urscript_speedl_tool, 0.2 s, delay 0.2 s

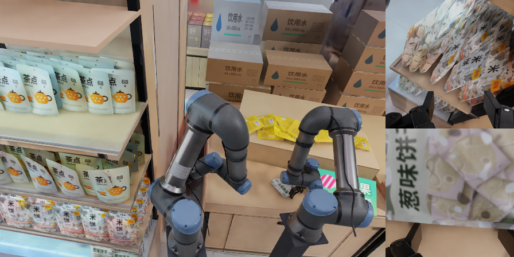R 748 1340 969, 0 100 -1, 87 1 50, 87. L -82 1013 760, -73 68 1, -29 -32 90, 60. Camera 1165, 3 64 77, 100 -5 0

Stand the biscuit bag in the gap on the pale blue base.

speedl(in_tool([0.027, 0.039, 0.000, 0.01, -0.01, -0.51]), a=5) # right
rq_move(0) # right
speedl(in_tool([0.000, 0.000, 0.000, 0.00, 0.00, 0.00]), a=5) # left
rq_move(81) # left
